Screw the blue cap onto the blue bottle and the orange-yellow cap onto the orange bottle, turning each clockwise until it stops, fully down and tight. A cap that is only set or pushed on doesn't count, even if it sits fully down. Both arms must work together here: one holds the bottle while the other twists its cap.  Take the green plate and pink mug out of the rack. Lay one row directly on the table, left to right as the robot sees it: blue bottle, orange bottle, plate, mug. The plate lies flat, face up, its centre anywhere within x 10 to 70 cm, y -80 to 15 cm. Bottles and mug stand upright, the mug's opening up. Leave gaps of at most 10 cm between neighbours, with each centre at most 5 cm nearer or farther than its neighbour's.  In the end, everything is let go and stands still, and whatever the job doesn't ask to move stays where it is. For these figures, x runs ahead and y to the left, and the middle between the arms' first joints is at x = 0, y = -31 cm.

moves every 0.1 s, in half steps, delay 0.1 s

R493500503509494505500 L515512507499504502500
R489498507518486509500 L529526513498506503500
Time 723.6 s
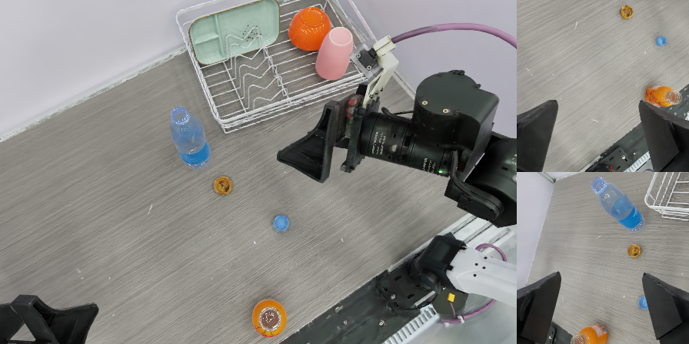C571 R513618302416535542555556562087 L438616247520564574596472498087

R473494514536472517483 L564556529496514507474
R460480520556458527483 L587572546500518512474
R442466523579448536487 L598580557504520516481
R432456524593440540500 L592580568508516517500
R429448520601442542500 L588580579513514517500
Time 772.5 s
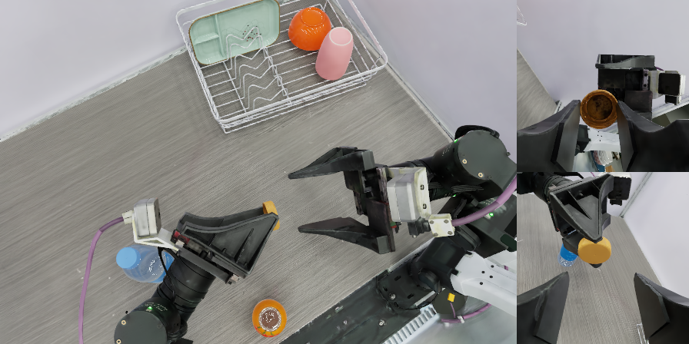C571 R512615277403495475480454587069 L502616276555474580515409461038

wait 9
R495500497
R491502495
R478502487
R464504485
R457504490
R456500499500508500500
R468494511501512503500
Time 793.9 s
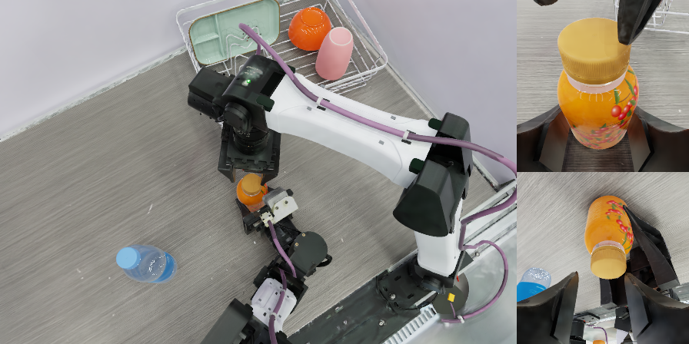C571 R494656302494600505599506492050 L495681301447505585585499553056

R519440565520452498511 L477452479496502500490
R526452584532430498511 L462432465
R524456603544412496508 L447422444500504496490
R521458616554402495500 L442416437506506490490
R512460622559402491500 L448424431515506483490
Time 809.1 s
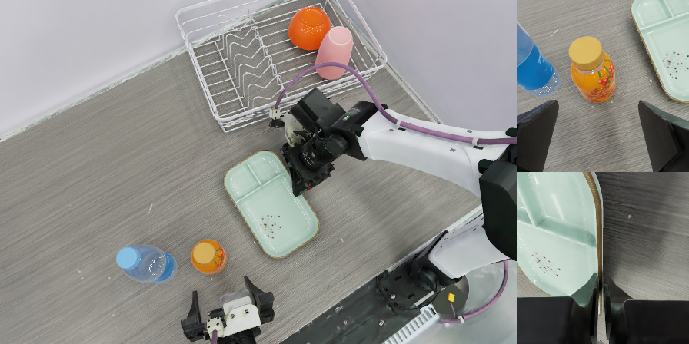C571 R521685300458590491573540555004 L483662253471528592596509527086

R540526431464500483497
R532510447473500486497
R522498467483500490497
R521496473486500492497
R520496475489500491497
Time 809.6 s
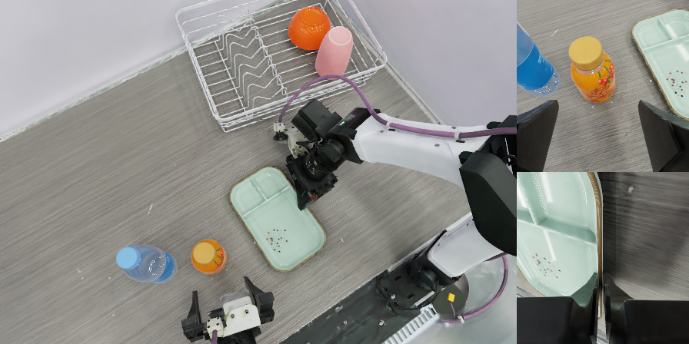C571 R524689294461590481575543550004 L483662253471528592596509527086

R518498478491500492497
R515498483492500493497
R511500490496500495497
R508500495
R505500499
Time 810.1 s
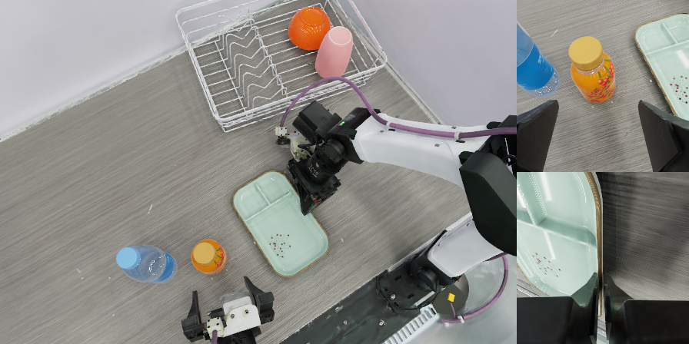C571 R526688292464590477576543548004 L483662253471528592596509527086

hold
hold
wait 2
R499500502501500498515
R500500500503500499515
R502490504503500499513
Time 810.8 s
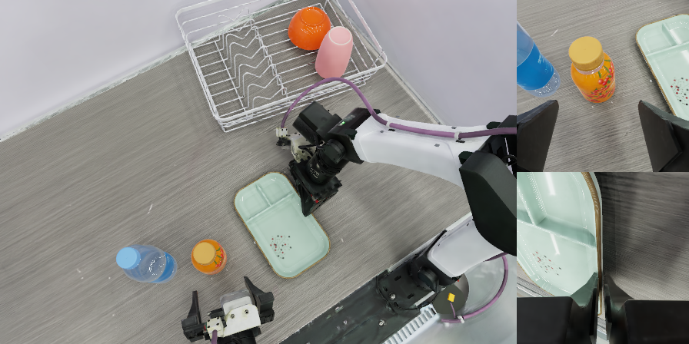C571 R527688290465590475577543548017 L483662253471528592596509527086

R503484514
R510460522506500501500
R513440529508500502500
R513408543512500503500
R511384556517500506500
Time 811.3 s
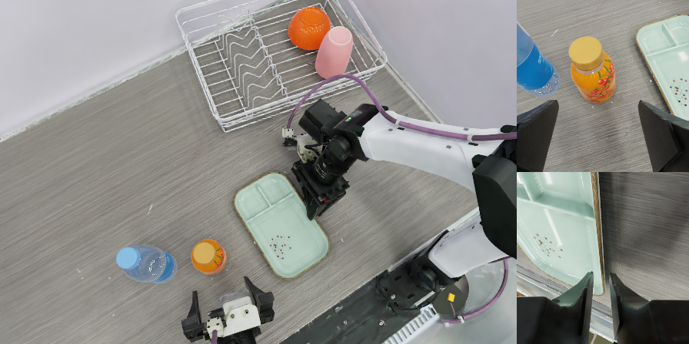C571 R530682290466590473578543545018 L483662253471528592596509527086

R516380585530502504540
R525388609539508501540
R534406640550514495540
R541418663556518489530
R543428680559520487525
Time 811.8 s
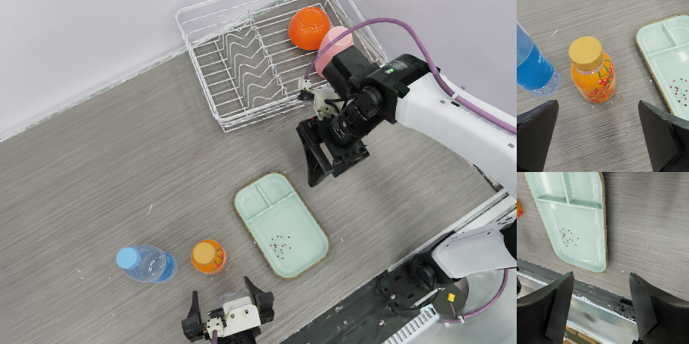C571 R533660308461592492581539545071 L483662253471528592596509527086

R543434692560520485514
R540448700560522482500
R541458705558524481500
R540464719559528480500
R540460735565532481500
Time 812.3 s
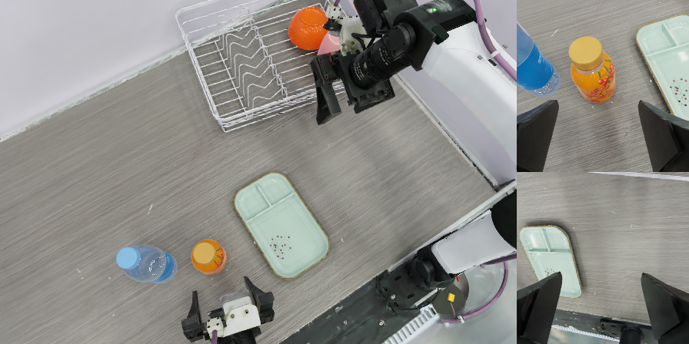C571 R540650337467592522589522540085 L483662253471528592596509527086

R535464739568534480500
R534470733568536480500
R528476697560530482500
R521478665553528486500
R516476620541520490500
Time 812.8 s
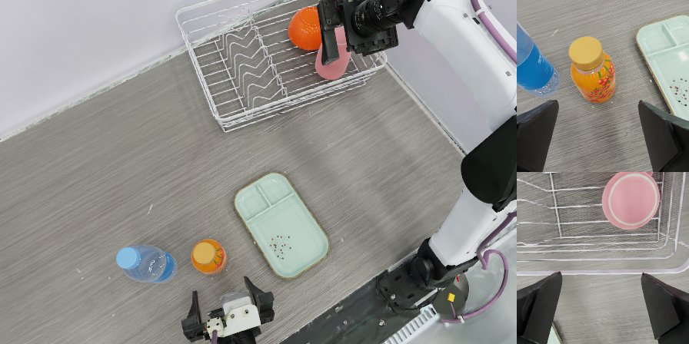C571 R544649367480586547595506530085 L483662253471528592596509527086

R510470591535516493500
R509468573531512495500
R507470565527512498500
R507474562525510497500
R506476560524510498500
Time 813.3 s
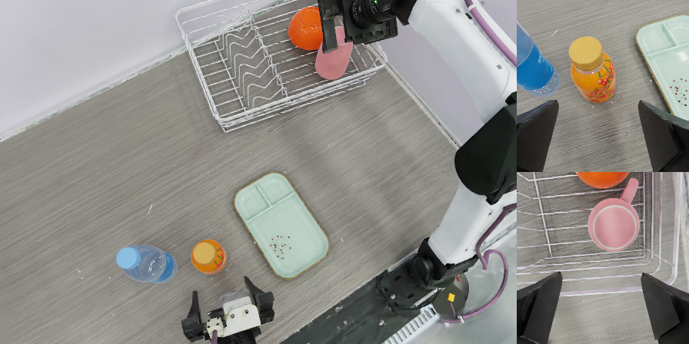C571 R545648371484584552596502527085 L483662253471528592596509527086

R505478554523510497500
R503484542517508499500
R501488529512504500500
R499492518508502502500
R499494506
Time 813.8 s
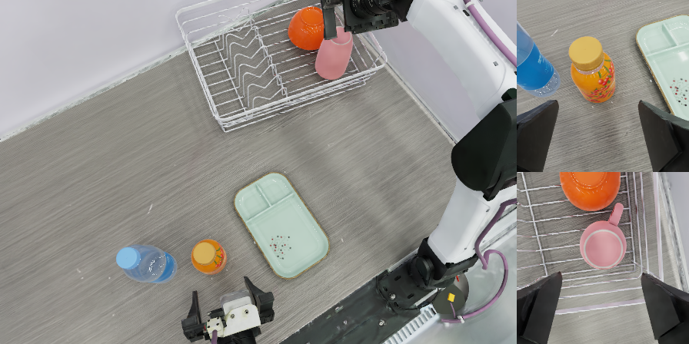C571 R546646378487579560597498523085 L483662253471528592596509527086

hold
R498502496
R499502495
R500502493
R500502493
R500502493
R499504495
R499502495
R499504495
R499502495
R501504494
R501504494
R501504494
R500502496
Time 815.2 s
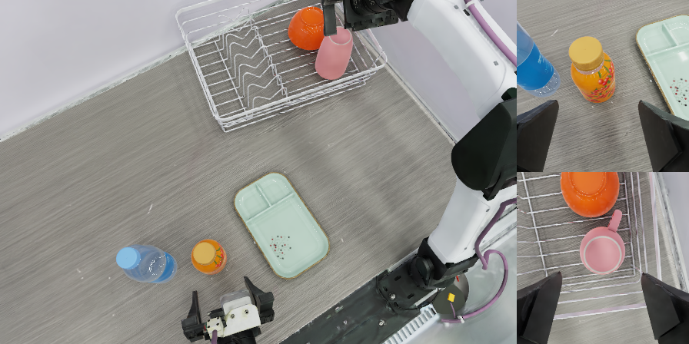C571 R546646379487578561597499523085 L483662253471528592596509527086

R500500496
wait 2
R500508504
R499516509
R497534520
R495552532
R494562536
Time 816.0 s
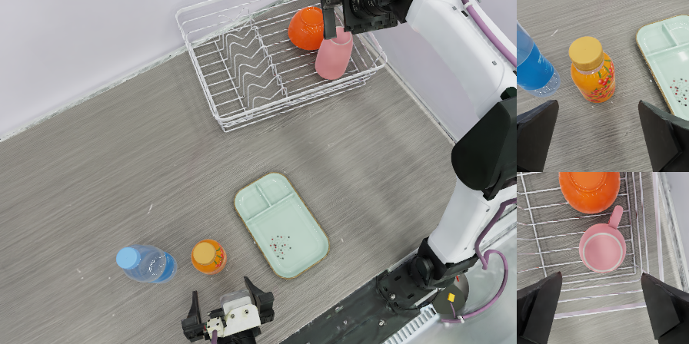C571 R546648379487579560597499523085 L483662253471528592596509527086

R493570538
R495572532
R494562529
R494546529505498499500
R495536527507498500500
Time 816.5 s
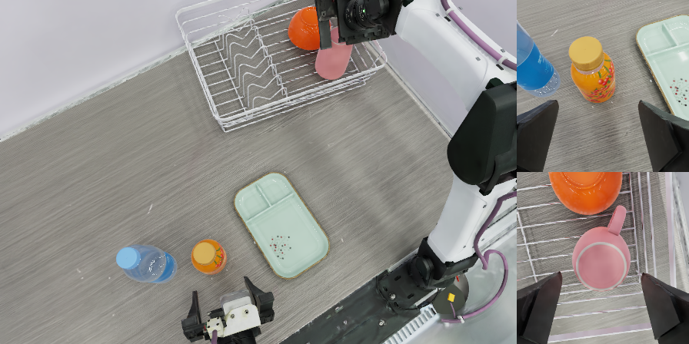C571 R546659380487580559597499523085 L483662253471528592596509527086

R494526525505498499500
R496522521
R496516518
R496516518
R497516517
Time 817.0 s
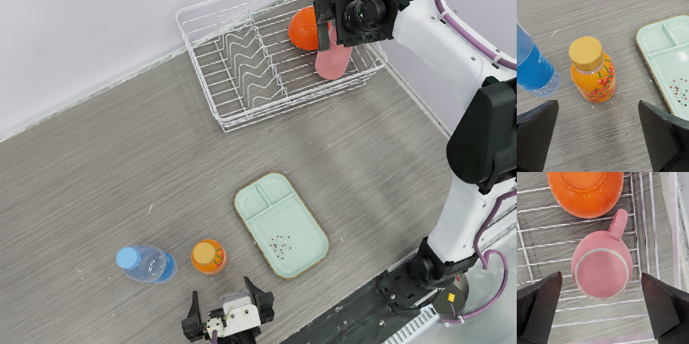C571 R545660381487579560597499523085 L483662253471528592596509527086

R497516517
R498516515
R498508511
R499498509
R500492504
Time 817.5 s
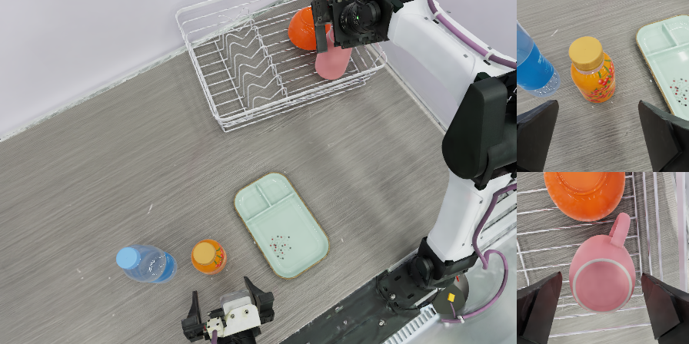C571 R545663383487579560597498523085 L483662253471528592596509527086

R501490503
R501492503
R500492500
R500492500
R500494500
R500492500
R500494500
R500494500
R500494500
R500494500
R500494500
R500494500
R500494500
R500494500
R500496500
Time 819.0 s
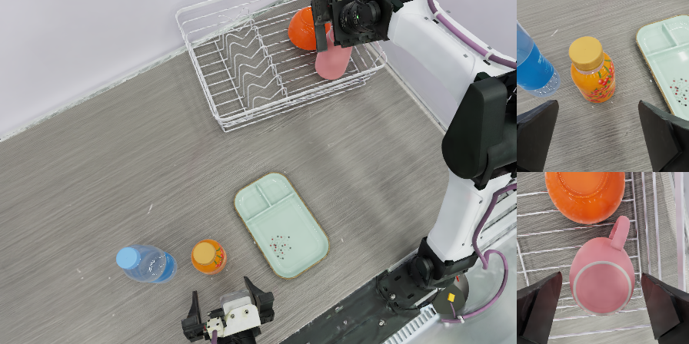C571 R545663384487579560597498524085 L483662253471528592596509527086

hold
hold
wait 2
R501500498500500500460
R501500498500500500460
R501500498500500500460
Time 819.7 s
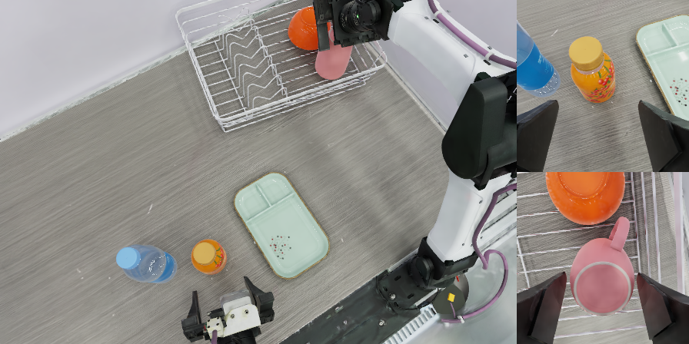C571 R545662384487578561597498523064 L483662253471528592596509527086

R501500498499500502460
R499500497499500502460
R499500497499500502460
R501486498
R501474498
R501444498
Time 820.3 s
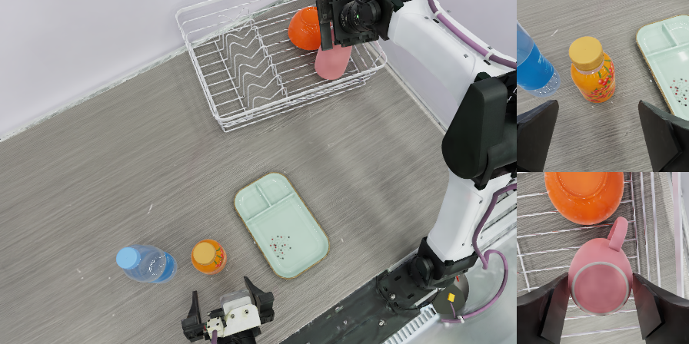C571 R545662383487579560597498524064 L483662253471528592596509527086

R499414502
R495384511508500502490
R495372516512500503490
R497384510514500504490
R498404503514500504490
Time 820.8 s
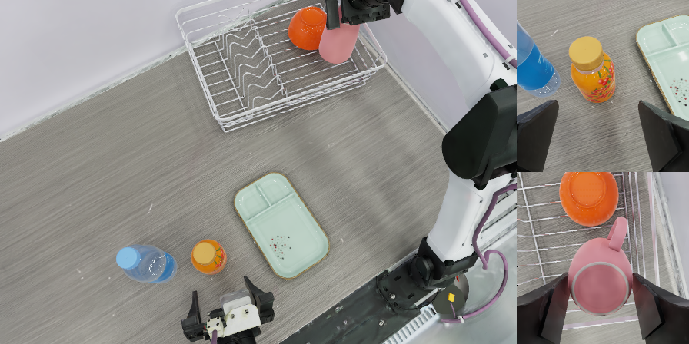C571 R545641384486576564597498523064 L483662253471528592596509527086

R497416501518500504490 L509480501499502490500
R496406502525500506490 L517458503498504480500
R496390500531504521490 L531420519499510460483
R496364495538508535490 L548390536499514441483
R496358476538516561490 L551384566496520425487
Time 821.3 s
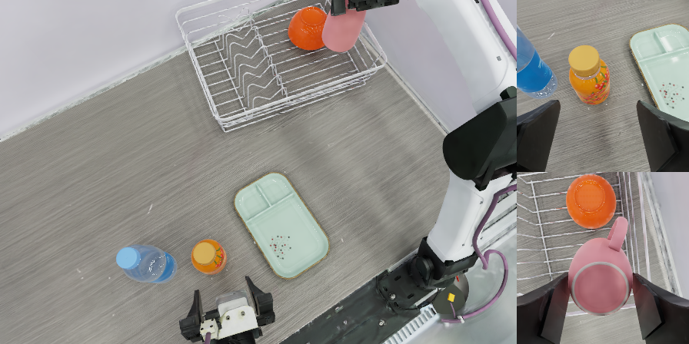C571 R545633382484573566597500523064 L485653255477529593596495526071

R495366462535522582490 L550394587492524418500
R492396451526522595490 L553418609489532414500
R485414451520518601490 L562430622490538409500
R475424445518512609490 L573448631491544410500
R469428439516508613490 L579452632494548410500
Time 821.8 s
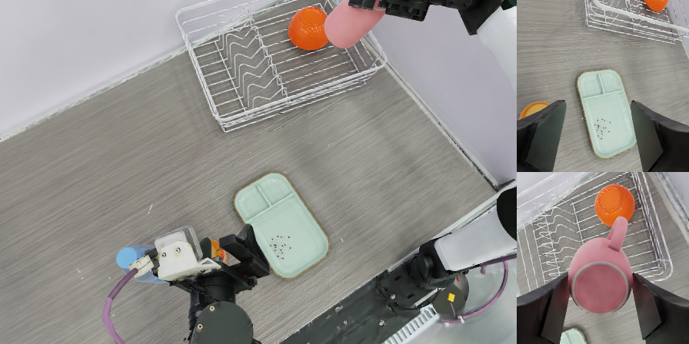C571 R549622368468558574591542506064 L487635277498536593584450521070

R468428429515502614490 L585444638499550406500
R469420425516496613490 L586428648504552402500
R467418419514488612490 L586420651508552402500
R470422411511482612490 L585420645509554405500
R469428409506474606490 L588422640509558407500
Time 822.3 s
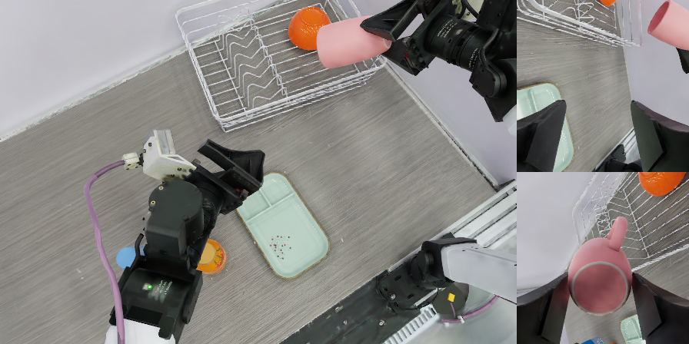C571 R549621351446536576551586496064 L495633307532533589551415513070

R470432407503468600490 L590422637508562409500
R470432423505466580490 L587426623505564419500
R473434437507468565490 L580434603504564428500
R478438459512474542490 L565442563503556445500
R485448475515482525490 L550450533502546459500
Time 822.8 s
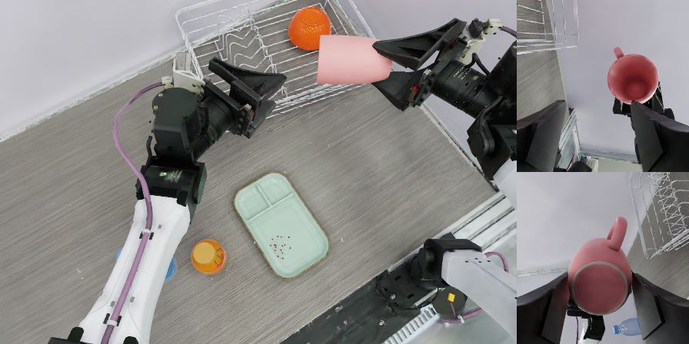C571 R545617338428511569508599492064 L509628336564510576510401505070

R490458485515488514490 L530460504502534473500
R494470491514492508490 L516462493505524484500
R495478492510494506490 L507474488505518491500
R496482495511496505490 L503480490506514494500
R498484496511496505490 L501486494507510497500
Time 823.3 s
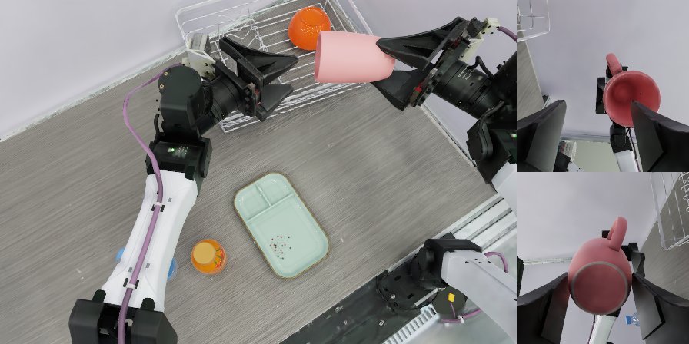C571 R544613336425506566503600494064 L513624337573504569500400507070

R498488499511498502490 L500488496507510497500
R500488500509498501490 L499490497507508497500
R501492503 L498492499505506499500
R501498503 L498496499
R500502504
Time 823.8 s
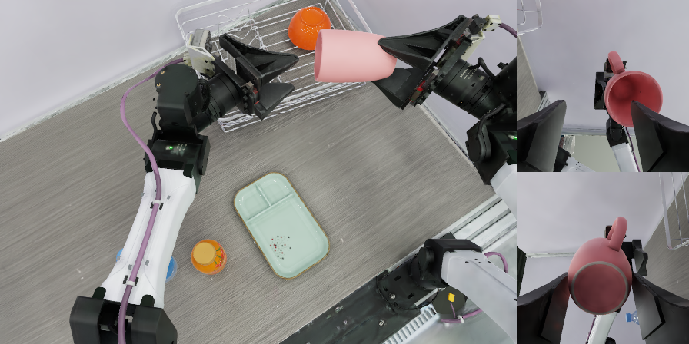C571 R544611335424502565502600500064 L513623337576502565499400504070

R500504504
R500506504
R501506505
R501506505
R500504504
hold
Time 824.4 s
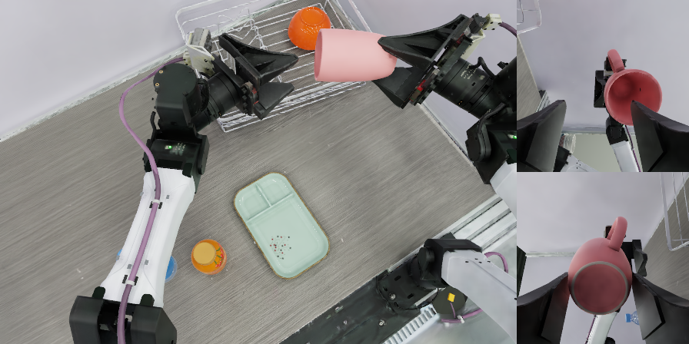C571 R544611336424502565502600499064 L513623337576501565499400504070

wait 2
L511498502
L520496503
L543494503
L559496503
L571506503495498501500
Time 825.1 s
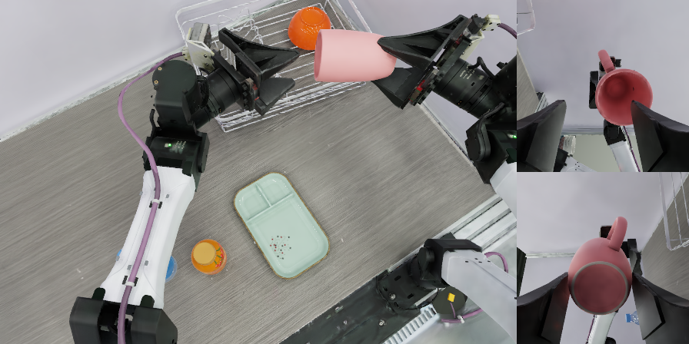C571 R544612336424503565502600498064 L515619337576499565498400500070

L574514501492498502500
L556522504490496501500
R500496500 L537522508490496501500
R500496500 L517522510492494502500
R501496498 L510516506493496500500
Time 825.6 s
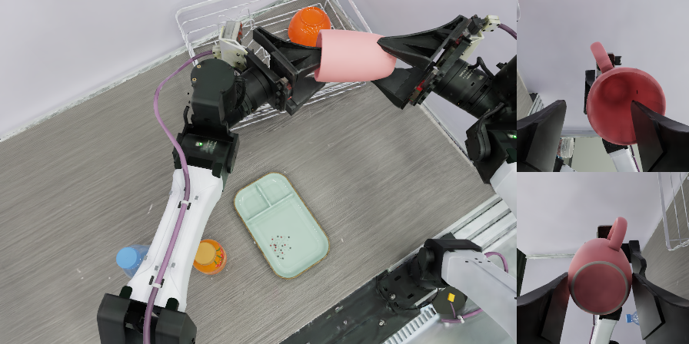C571 R544612336424503565502600498064 L526619337576499564498400501070

L504514505493496500460
R500496500 L503512502493498500460
L506512501493498500460
R498496499 L506512501493498500468
L504512500495498501472
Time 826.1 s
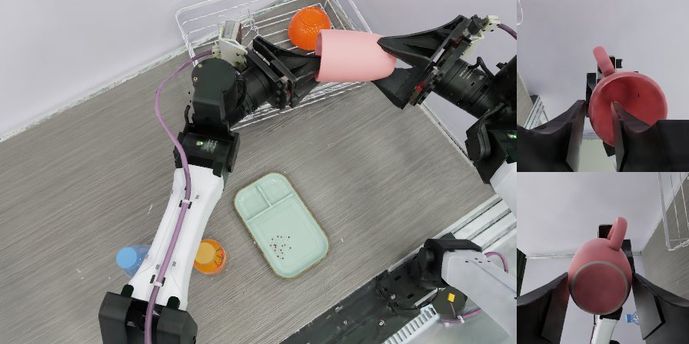C571 R544612336424503565502600498064 L526620338576500566499400502013

L505508499496500500487
L505500499502500501493
L505500499502500501493
L505500499502500501493
L504500498
L504500498
hold
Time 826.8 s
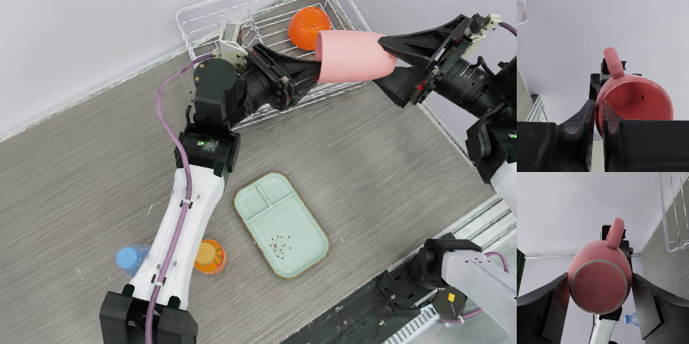C571 R545611336424502565502600499063 L526621338575501566498400504007

hold
hold
R500500500499500502525
R500500500499500502525
R500500500499500502524
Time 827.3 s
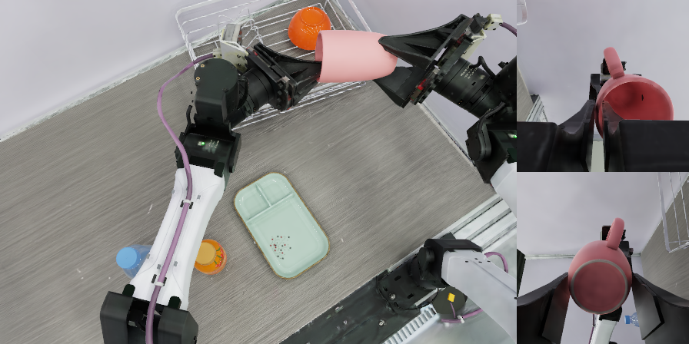C571 R545611336425502566501600499084 L527622338575503566500400504007

R501504498 L498490499
R499506497 L497488498
R499504497 L497488498
R499504497 L497488498
R510504492 L494488499
R523504486 L493490500
R552502468498500499500 L479490499
R575500454497502501500 L464492502
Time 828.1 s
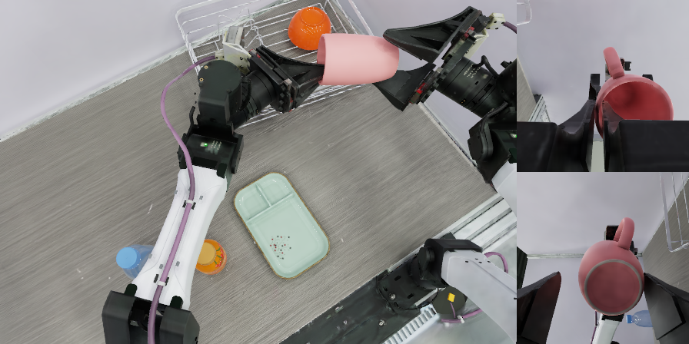C571 R547610335424501565501600500087 L528622337576502565499400504007

R582474438495512504500 L452500494502492513493
R572452427494516510500 L432510492502484524493
R543446437493516512500 L433520476503474549493
R520454451488510512500 L439506461509466566493
R506484483481504512500 L469474439521470581493
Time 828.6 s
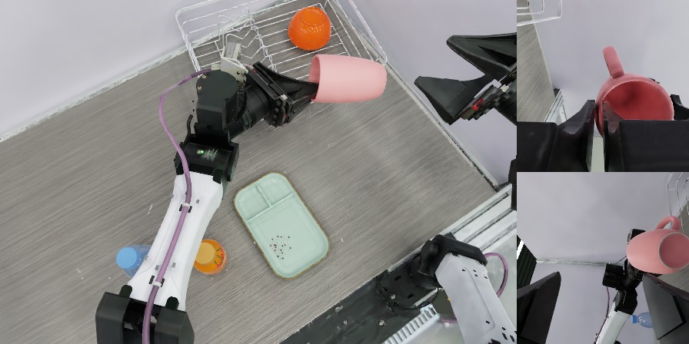C571 R560597323433494574500600509088 L522637334570520568516402513007

R505510503477502512500 L496448422529478588493
R506528513477502512500 L520446416530488589493
R508528514480502509500 L533470415525494590493
R506524513484502507500 L527506421517496592493
R508526514485502505500 L512530430511496598493
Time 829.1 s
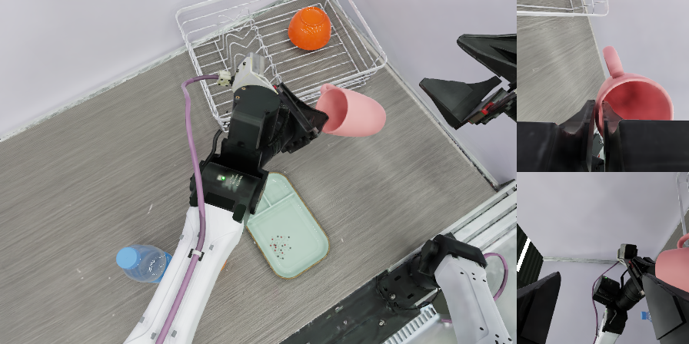C571 R560595321432494573497600505088 L529636319551544574563422502007

R507524511486502503500 L501536437510498600493
R505520510489502503500 L498520445514502600493
R504514505493502500500 L496512460517506595493
R502508504 L495526469516508594493
R502504501 L486548480506506583493
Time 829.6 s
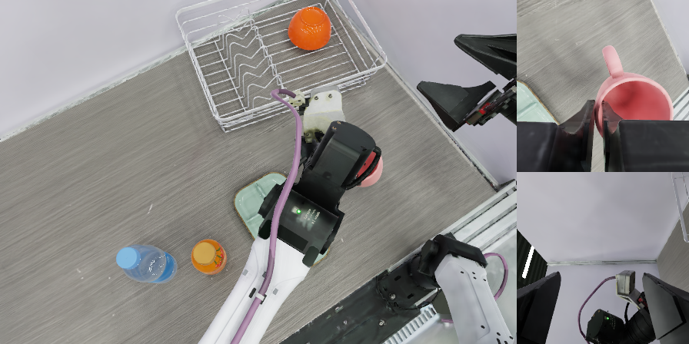C571 R560598322433498574494600497088 L537644305527562574595468492007

L473562486500502573493
L464554497495498551493
L462536505495496532493
L463508515500492516493
L472492518502492508493
